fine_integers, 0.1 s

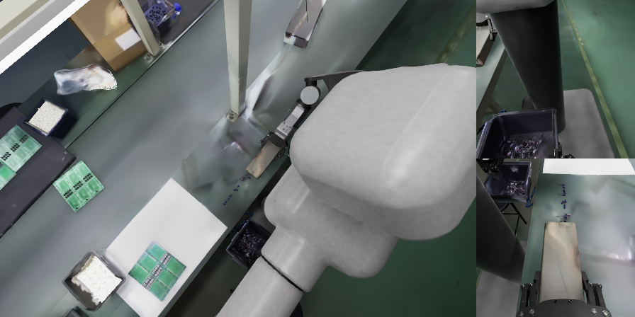R 171 -100 32, 0 75 -66, 100 0 -1, 62. L -44 219 -10, 7 -76 -64, -99 0 -11, 2. Camera 118 163 873, 15 -19 -97, -78 -62 0
17106,-10048,3230,-17179,-17128,-7728,6194,-4420,21886,-999,16945,-17739,8970,174

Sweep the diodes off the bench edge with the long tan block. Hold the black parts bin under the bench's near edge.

17204,-8646,3311,-17183,-17108,-7758,2092,-4492,20896,-4273,16931,-17746,8945,0
